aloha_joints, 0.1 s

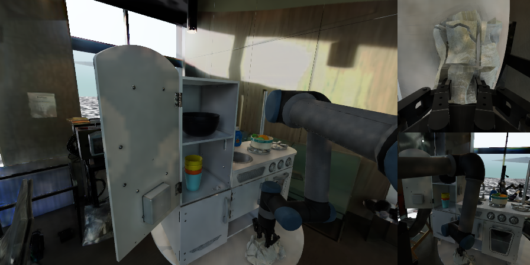R joints -213 -6 107 -191 -90 63, 447 -135 107, -1 0 -100, -99 11 1, 30. Camera 150 491 776, 77 -59 -24, -60 -80 3
[-3.722, -0.107, 1.865, -3.328, -1.574, 1.097, 0.36]

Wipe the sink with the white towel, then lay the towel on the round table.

[-3.706, 0.002, 1.749, -3.318, -1.574, 1.110, 0.24]
